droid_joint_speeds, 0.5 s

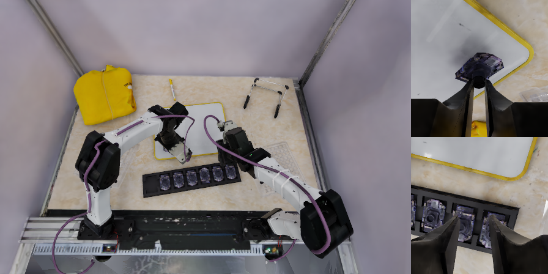R joints 31 74 43 -20 0 12, 268 -137 93, 53 32 -78, 36 -92 -13, 36. L joints -35 116 90 -63 2 100, 341 99 62, 0 -4 -100, -70 71 -3, 13. Camera -82 -48 931, 46 -2 -89, 0 -100 2

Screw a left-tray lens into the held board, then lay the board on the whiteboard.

[-0.01, 0.07, 0.02, -0.09, 0.08, 0.08, 0.59, 0.00, 0.13, 0.00, 0.02, 0.00, 0.00, 1.00]
